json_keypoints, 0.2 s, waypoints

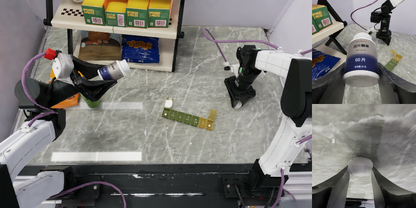R 326 -325 13, -1 -1 -100, 25 -97 1, 38. L 287 157 275, 43 -89 17, -90 -44 0, 50. Camera -52 32 755, 45 -2 -89, -1 -100 2
{"right": {"points": [327.4, -323.6, 132.9, 319.4, -296.6, 12.7, 333.6, -352.4, 13.0]}, "left": {"points": [234.8, 263.6, 254.5, 255.4, 142.0, 274.9, 318.1, 172.6, 274.7]}}

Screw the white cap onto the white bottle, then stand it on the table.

{"right": {"points": [327.9, -323.7, 154.9, 324.7, -314.8, 34.9, 329.6, -334.2, 35.0]}, "left": {"points": [220.1, 234.9, 251.5, 243.3, 118.0, 271.6, 270.1, 126.7, 271.3]}}
